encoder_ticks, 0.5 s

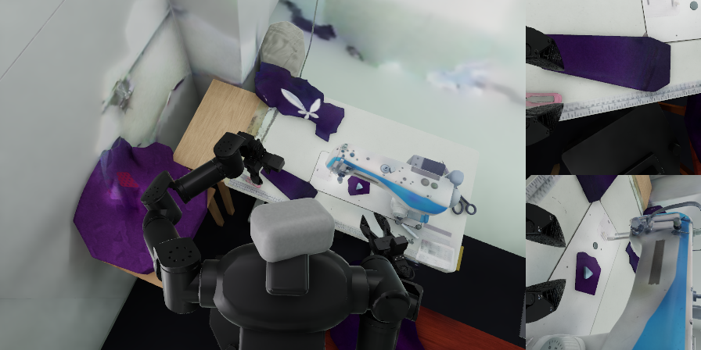R joints 45 -1 -29 -115 -10 -1 40, 285 -360 77, 89 22 -40, 24 -97 1, 42. L joints -50 31 -65 -92 -19 23 -83, 423 48 75, -16 -27 -95, -86 50 0, 42. Camera -27 57 1345, 34 0 -94, 4 -100 2
2559,2032,1714,738,1938,2033,2500,42,1481,2399,1307,1005,1836,2309,1108,42

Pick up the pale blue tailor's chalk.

2373,1940,1811,929,1932,2007,2421,41,1481,2399,1307,1005,1836,2309,1108,42
